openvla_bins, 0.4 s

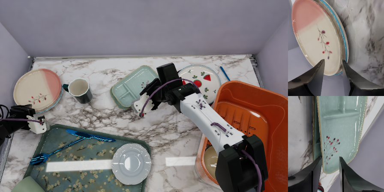R 22 -24 787, -59 5 81, -51 -79 -33, 31. L -468 59 778, 29 -33 90, 1 94 34, 32. Camera 772, 0 -45 -89

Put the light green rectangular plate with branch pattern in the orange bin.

126 134 132 127 128 127 90 128 128 128 128 128 128 90
